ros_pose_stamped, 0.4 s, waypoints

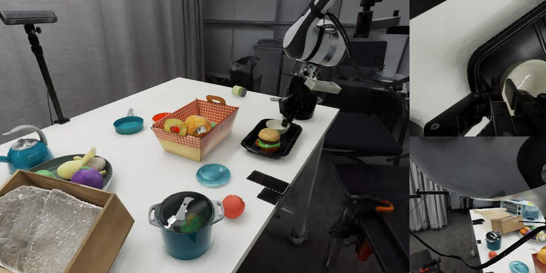R 306 -479 36, 24 17 -96, 79 54 29, 14. Camera 482 397 459, 12 -87 -48, -99 -13 -2
pose: {position: {x: 0.3059, y: -0.4794, z: 0.0361}, orientation: {x: 0.464, y: 0.874, z: 0.130, w: 0.066}}
gripper: {position: 0.0139}

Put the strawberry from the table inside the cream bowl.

pose: {position: {x: 0.3060, y: -0.4760, z: 0.0384}, orientation: {x: 0.460, y: 0.876, z: 0.131, w: 0.065}}
gripper: {position: 0.0216}
